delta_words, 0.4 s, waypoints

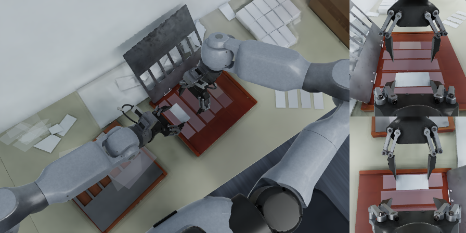R 49 1137 374, -26 94 -22, -65 0 76, 89. L 9 1150 339, 55 68 49, 67 -1 -74, 74. Camera 1222, 0 96 28, 100 0 0

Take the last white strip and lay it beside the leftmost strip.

R left 8 down 2 near 6 tipnear 1 ccw 1 open 1 L up 7 away 1 tipaway 1 close 11
